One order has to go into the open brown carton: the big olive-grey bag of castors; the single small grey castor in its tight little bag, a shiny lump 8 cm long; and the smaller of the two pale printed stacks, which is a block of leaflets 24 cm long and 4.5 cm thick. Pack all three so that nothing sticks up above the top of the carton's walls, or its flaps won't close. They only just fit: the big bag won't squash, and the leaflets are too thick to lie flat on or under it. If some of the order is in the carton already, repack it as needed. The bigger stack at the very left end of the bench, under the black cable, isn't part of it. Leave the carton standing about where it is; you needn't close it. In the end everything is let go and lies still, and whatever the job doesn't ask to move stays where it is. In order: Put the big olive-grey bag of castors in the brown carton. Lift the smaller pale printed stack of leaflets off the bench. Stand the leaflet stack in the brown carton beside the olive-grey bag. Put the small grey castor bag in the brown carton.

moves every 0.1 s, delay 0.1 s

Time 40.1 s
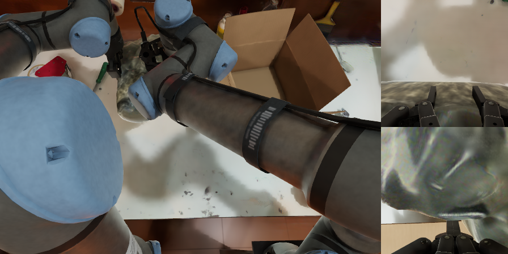C565 R491658374504597523475479594001 L442660379500600500495500600045

R497500499 L504498499
R497500499 L504498499
R497500499 L504498499
R497500499 L504498500
R497499499 L504498500
R497499499 L504498500
R497499500 L504498500
R497500500 L504498500
R497500499 L504498500
R497500499 L504498500
R496499500 L505499499501502499500
R495499500 L506499499501503499500
R495500500 L505500499500503499500
R494501500 L504501499
R493505500 L503504500
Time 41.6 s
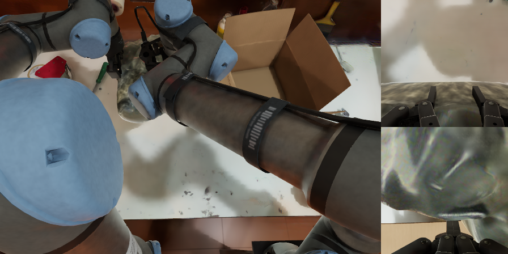C565 R491658374504597522475479595001 L442660378500600500497500600045

R491508500 L501507500
R490511500 L500511500
R489512500 L499512500
R489513500 L500513500
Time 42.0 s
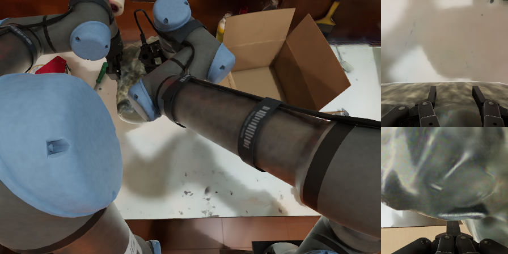C565 R490661374504597523475479595001 L441663379500600500497500600045

R489513500 L499513500
R489513500 L500514500
R489513500 L499514500
R489514500 L500514499
